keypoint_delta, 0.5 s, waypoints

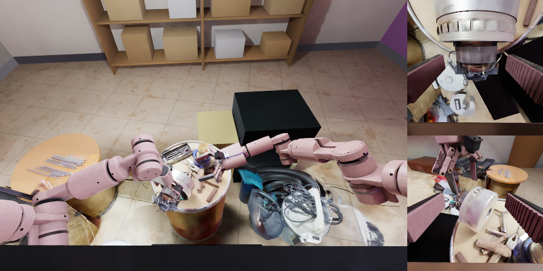R -34 653 385, -91 38 -16, -18 -1 98, 81. L -149 711 336, 3 100 9, 90 1 -43, 81. Base. Camera 855, -1 76 65, 100 1 0

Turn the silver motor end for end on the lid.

R497509506501492494496493493 L500506501500499498500500499 B500500500
